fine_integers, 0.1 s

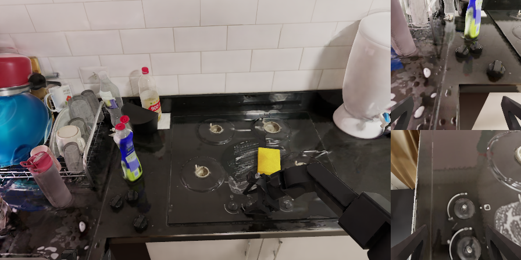R 488 -122 49, 5 73 -69, 100 -7 0, 65. L 316 321 87, 94 1 -34, 1 -100 0, 99. Camera -18 25 854, 72 1 -69, -1 -100 -3
48785,-12239,4864,-18090,-16879,-7843,6488,31618,32095,8748,-25682,-125,-17947,9919

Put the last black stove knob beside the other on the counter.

49681,-15579,4784,-18338,-16920,-7792,6387,31616,32114,8747,-25678,-130,-17944,9919
